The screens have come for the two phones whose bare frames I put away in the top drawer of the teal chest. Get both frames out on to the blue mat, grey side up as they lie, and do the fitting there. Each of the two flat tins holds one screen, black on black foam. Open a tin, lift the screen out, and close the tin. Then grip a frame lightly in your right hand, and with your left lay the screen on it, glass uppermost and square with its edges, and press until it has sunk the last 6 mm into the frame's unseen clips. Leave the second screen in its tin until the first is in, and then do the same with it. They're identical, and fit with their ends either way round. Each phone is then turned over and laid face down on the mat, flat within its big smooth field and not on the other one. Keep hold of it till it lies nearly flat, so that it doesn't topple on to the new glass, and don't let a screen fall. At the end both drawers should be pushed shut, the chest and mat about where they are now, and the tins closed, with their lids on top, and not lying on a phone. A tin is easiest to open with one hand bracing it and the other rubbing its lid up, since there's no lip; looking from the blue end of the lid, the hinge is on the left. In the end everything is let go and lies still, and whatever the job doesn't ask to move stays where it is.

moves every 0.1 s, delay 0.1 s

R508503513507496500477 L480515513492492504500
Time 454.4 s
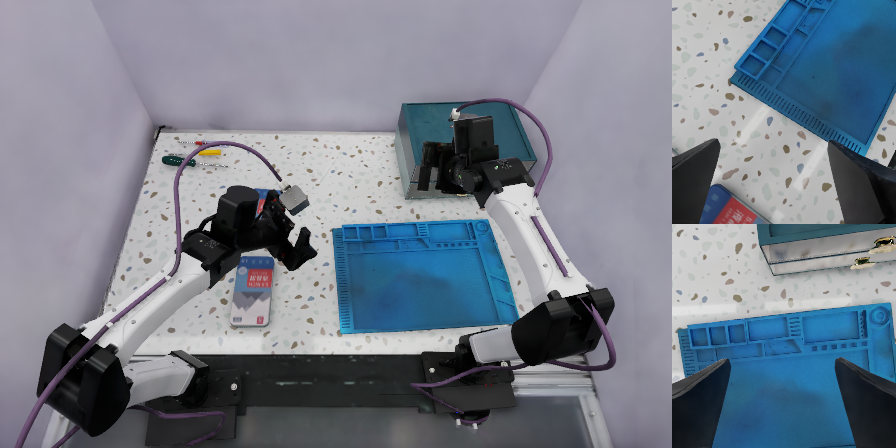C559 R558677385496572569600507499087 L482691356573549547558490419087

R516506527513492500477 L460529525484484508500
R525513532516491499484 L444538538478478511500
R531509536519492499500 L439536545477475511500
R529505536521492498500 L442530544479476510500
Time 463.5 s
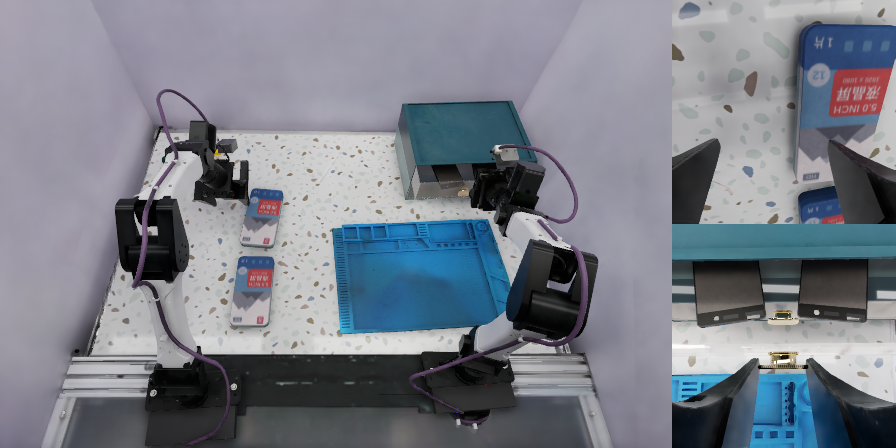C559 R593708398491552585600501509039 L428724400517593534599485493087

R497505452497496502490
R496506452496496502490
R497505453497496502490
R497505454497497502490
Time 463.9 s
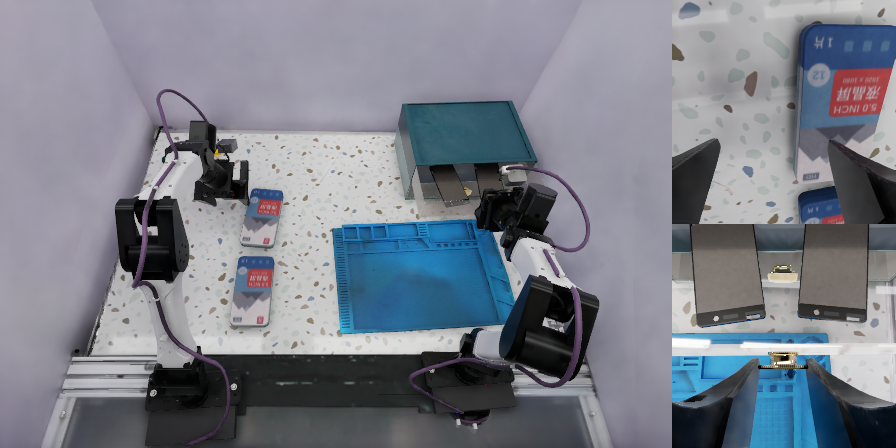C559 R594708383491552585600501509039 L428724400517593534599485493087

R498503459498497502490
R499502465498498502490
R500501475499499502490
R501500483
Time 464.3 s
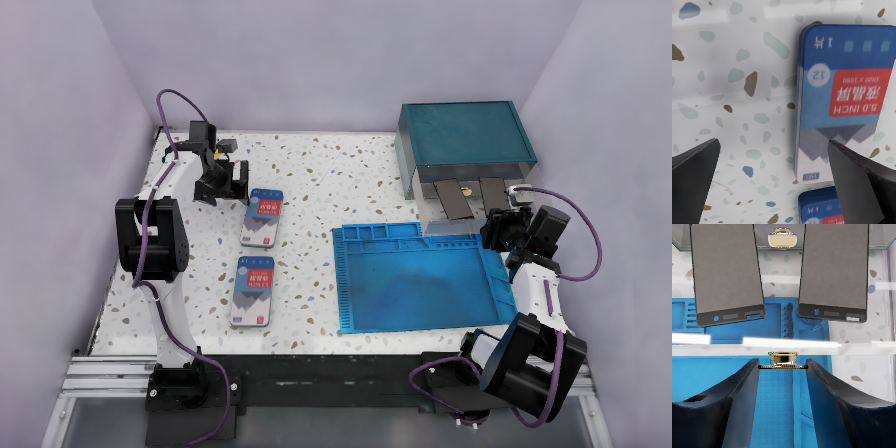C559 R595708371491552585600501509039 L428724400517593534599485493087

R500500491
R499500497
R499499499
hold
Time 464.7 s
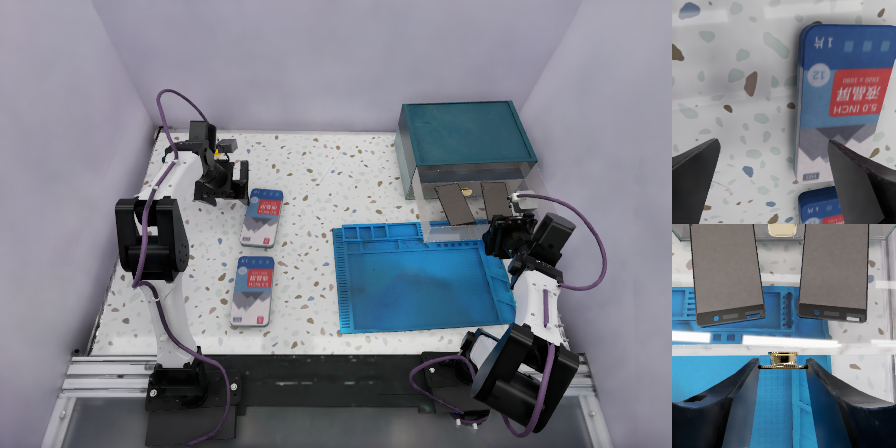C559 R595708369491552585600501510039 L428724400517593534599485493087

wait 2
R498499500
R498499501
R498499501
R498499501
R498499501
R498499501
R498499501
R498499501
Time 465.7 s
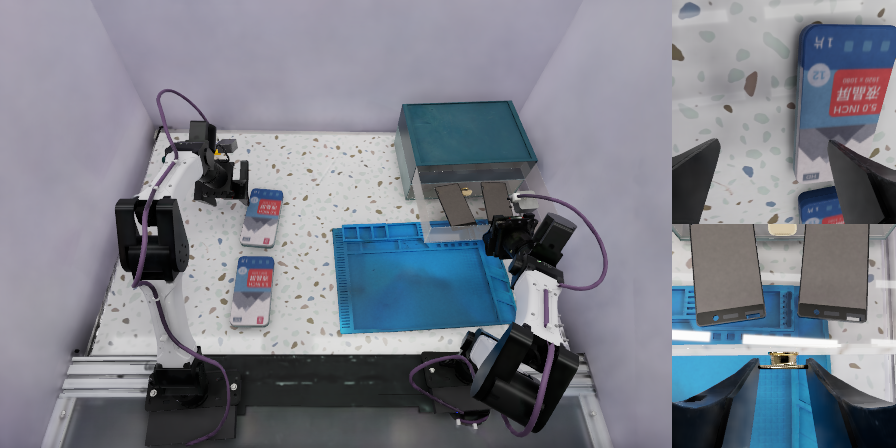C559 R596708369491553585599501510039 L428724400517593534599485493087

R498498501
R499498501
hold
hold
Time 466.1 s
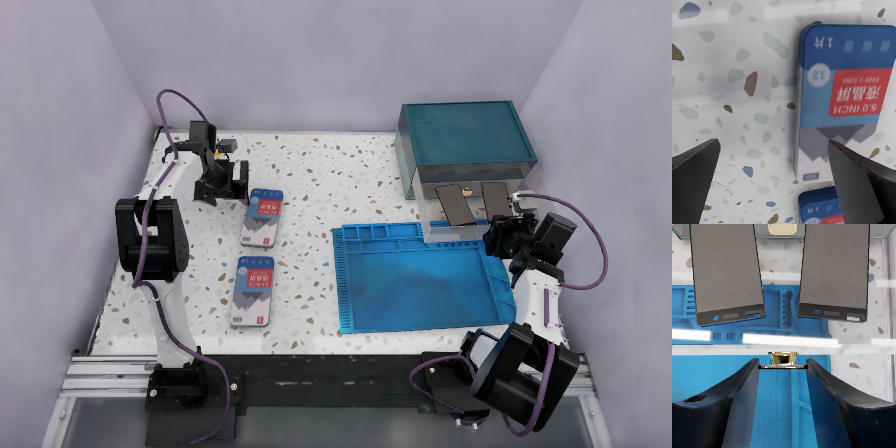C559 R596708369491553584599501510039 L428724400517593534599485493087

hold
hold
R494506494497500503540
R489513488493498505540
R492507475489501505540
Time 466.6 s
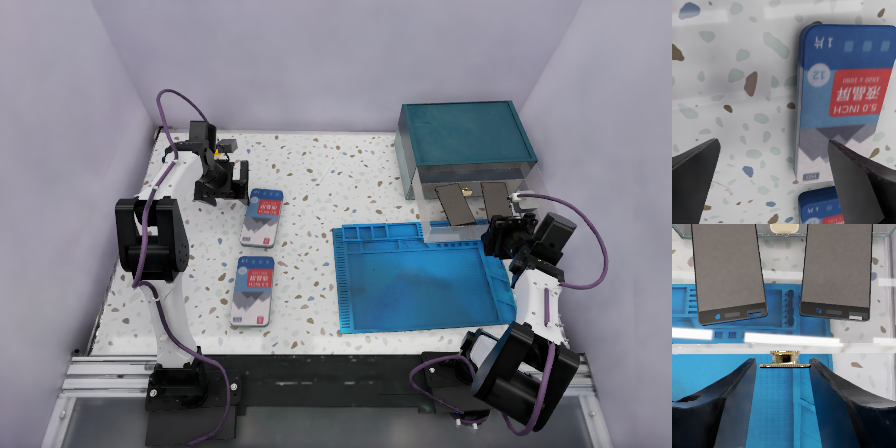C559 R594710367488555582599505511077 L428724400517593534599485493087

R501495467487505502510
R509466475486507497506
R516442488485508492500
R510439511481503489500
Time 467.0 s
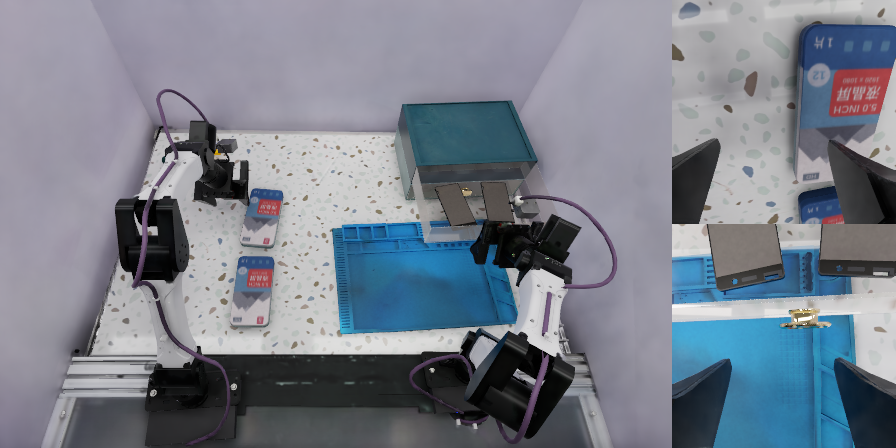C559 R593701361488564576599511506085 L428724400517593534599485493087

R500450525477499488500
R485482531470495491500
R478504531466495492500
R478510539470495491500
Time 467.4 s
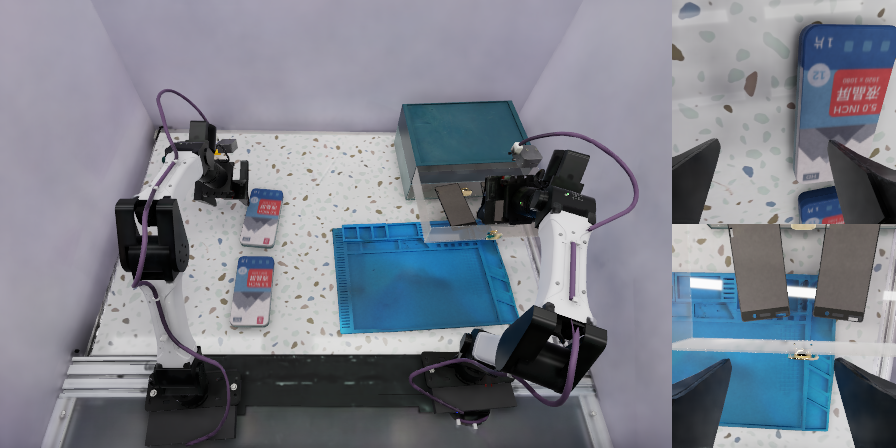C559 R588689375485581557599508515085 L428724400517593534599485493087

R478500550477495489500
R484502561488496489500
R488510563495497489500
R497528535497499491500
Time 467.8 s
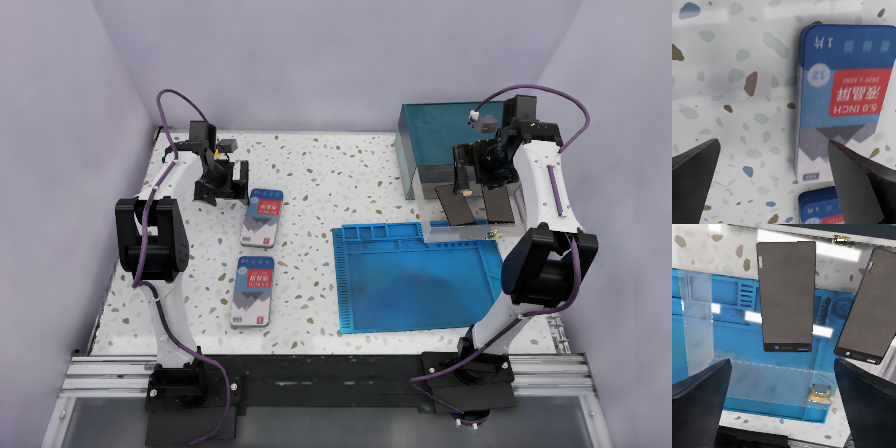C559 R578691394484591538597508524085 L428724400517593534599485493087

R504538512498501492500
R508536498499502493500
R508532498501502494500
R508518504505502494500
